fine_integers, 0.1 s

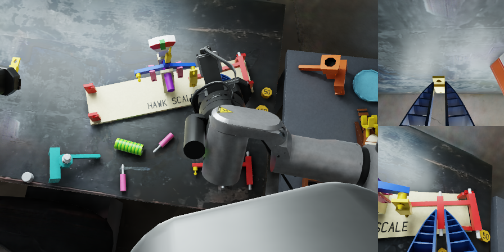R 454 -139 53, 70 -18 -69, -2 -97 23, 12. L 565 312 76, 47 -17 -87, 36 93 1, 17. Camera 126 7 869, 28 -7 -96, -23 -97 0
45397,-13906,5281,26995,1062,11048,1196,56515,31202,7575,4823,25789,-1205,1664

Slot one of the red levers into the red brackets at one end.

45488,-13928,5239,26954,1076,11109,0,56517,31173,7573,4809,25790,-1221,0
